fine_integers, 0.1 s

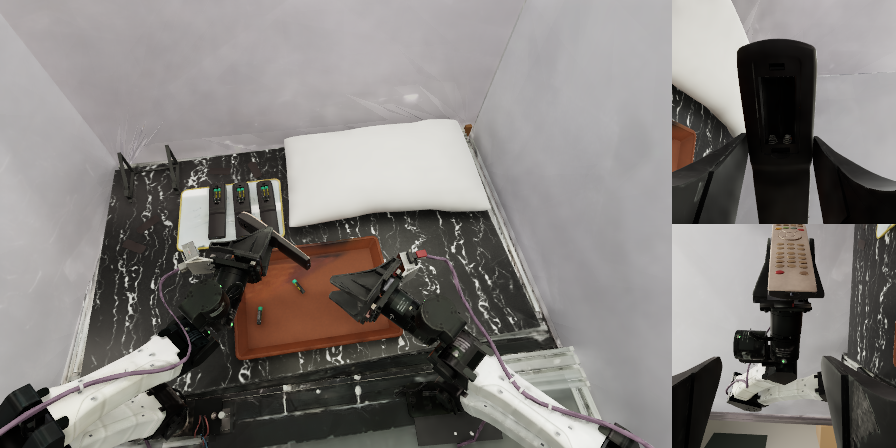R 181 -69 253, 66 75 4, 3 3 -100, 82. L 303 76 245, 97 -26 0, -2 -7 100, 49. Camera -83 -50 917, 52 -3 -85, -8 -100 -1
18116,-6857,25304,-14611,5483,-5755,8171,30287,7580,24545,13671,9732,10665,4923

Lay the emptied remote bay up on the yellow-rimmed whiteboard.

18148,-6727,23783,-15132,5756,-5568,8224,31818,9437,22874,15653,9049,10389,656
